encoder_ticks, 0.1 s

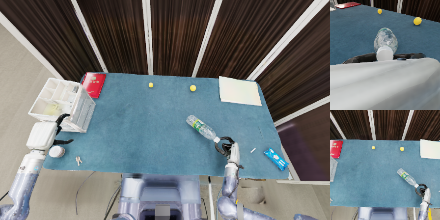R joints 1 -104 15 -97 -56 86 -4, 350 -282 100, 70 64 -32, 67 -74 -1, 29, tips -1 93 114, -15 119 140, -18 79 85, -37 77 79, -49 76 65. L joints -5 -64 -3 -93 84 88 7, 316 442 215, 52 -45 -72, 85 18 50, 102, tips 18 68 139, 24 157 142, 28 79 84, 40 80 69, 58 77 63. Camera 150 15 794, 46 0 -89, 8 -100 4
2065,859,2215,941,1416,3022,2001,29,-1,93,114,-15,119,140,-18,79,85,-37,77,79,-49,76,65,1996,1317,2017,994,3004,3050,2132,102,18,68,139,24,157,142,28,79,84,40,80,69,58,77,63

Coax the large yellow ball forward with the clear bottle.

2065,859,2216,944,1415,3023,1998,0,-1,93,114,-15,119,140,-18,79,85,-37,77,79,-49,76,65,1996,1317,2017,994,3004,3050,2132,102,18,68,139,24,157,142,28,79,84,40,80,69,58,77,63
